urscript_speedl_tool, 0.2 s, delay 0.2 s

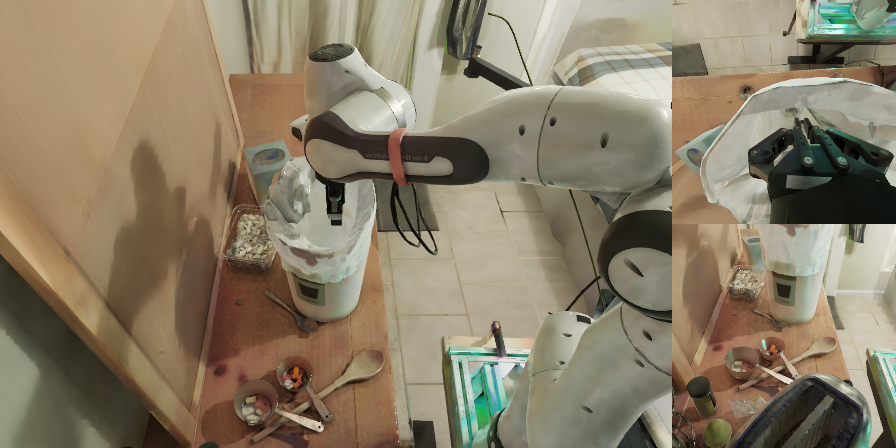R 1 681 639, 3 100 -1, -3 -1 -100, 12. Camera 941, 0 74 67, 100 0 0

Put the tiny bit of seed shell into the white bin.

speedl(in_tool([0.000, 0.002, 0.029, 0.00, 0.00, -0.01]), a=5)
rq_move(255)
